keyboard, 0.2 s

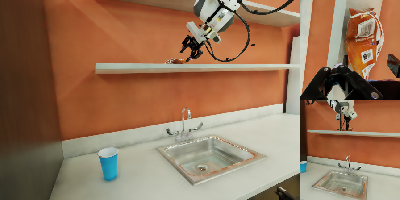R 215 -137 918, -52 60 61, -38 -80 46, 65. Camera 421, -1 13 99, 100 5 0

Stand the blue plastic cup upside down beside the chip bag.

> d14 r1 s19
